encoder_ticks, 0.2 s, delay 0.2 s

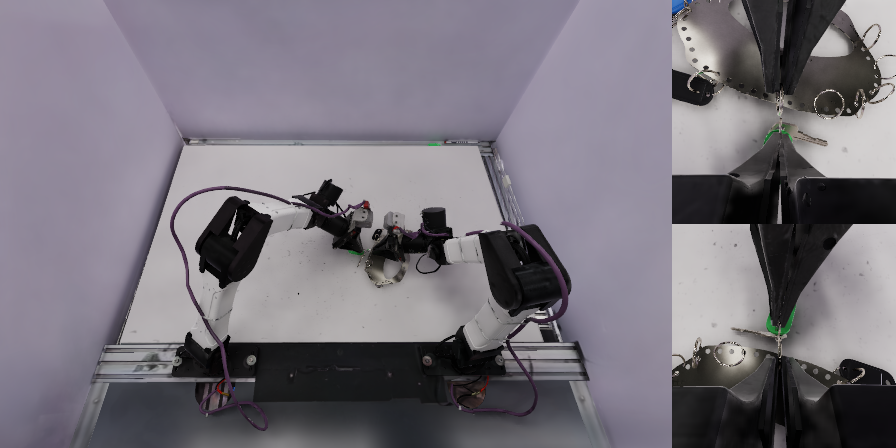R joints 11 99 34 19 -60 -42, 292 -110 42, 17 92 -36, 98 -18 0, 2. L joints -36 124 80 -15 55 43, 301 -65 36, -25 -83 -50, -97 18 17, 2. Camera -110 11 854, 52 -1 -86, -1 -100 0
2171,3176,2438,2261,1360,1571,2,1641,3464,2958,1881,2677,2532,2

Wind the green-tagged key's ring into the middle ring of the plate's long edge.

2171,3176,2438,2261,1361,1571,0,1641,3464,2959,1881,2677,2537,0
